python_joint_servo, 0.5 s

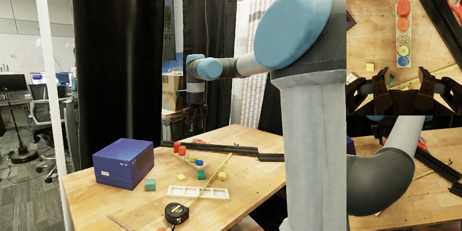R joints -208 -78 87 -99 -90 -21, 572 -148 186, 0 0 -100, -11 -99 0, 51. Camera 52 474 444, 71 -66 -25, -69 -73 -3
arm.servo_j([-3.623, -1.359, 1.523, -1.730, -1.572, -0.369])
arm.gripper.move(0.051)

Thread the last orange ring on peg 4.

finish()
